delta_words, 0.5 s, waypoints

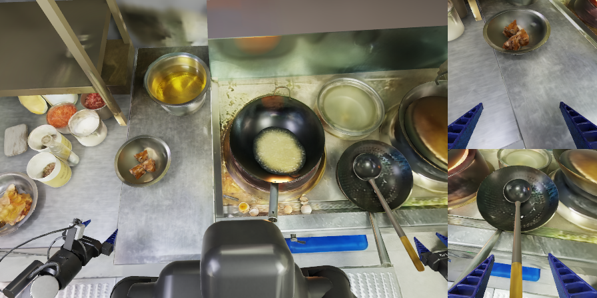R 663 985 131, -10 58 81, 98 -7 18, 73. L -420 1010 170, 26 59 77, 95 -2 -31, 103. Camera 1186, 0 91 42, 100 0 0

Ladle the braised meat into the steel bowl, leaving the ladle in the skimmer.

R left 1 up 27 near 1 ccw 1 open 30
